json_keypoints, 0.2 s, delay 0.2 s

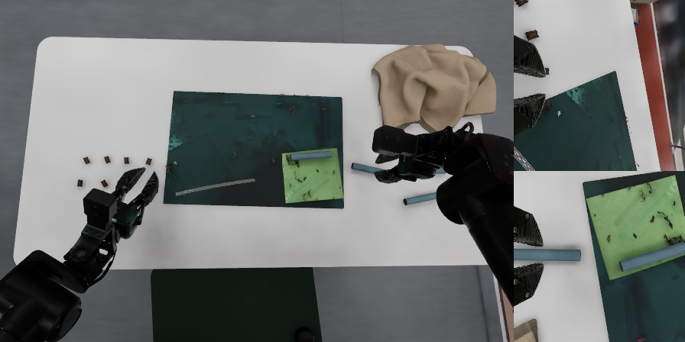R 425 -391 51, 6 17 -98, 95 -30 1, 22. L 462 168 47, 74 -34 -58, -43 -90 -2, 21. Camera 308 -34 850, 17 -7 -98, -10 -99 5
{"right": {"points": [418.2, -410.6, 169.1, 405.2, -384.4, 50.9, 445.3, -397.1, 51.1]}, "left": {"points": [373.3, 208.4, 116.9, 453.2, 149.2, 46.7, 471.0, 186.2, 47.7]}}

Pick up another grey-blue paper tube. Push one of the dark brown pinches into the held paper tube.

{"right": {"points": [415.4, -415.6, 167.7, 403.1, -389.8, 49.4, 442.0, -402.5, 49.7]}, "left": {"points": [366.5, 219.2, 105.6, 453.2, 168.7, 36.5, 466.3, 208.6, 36.6]}}
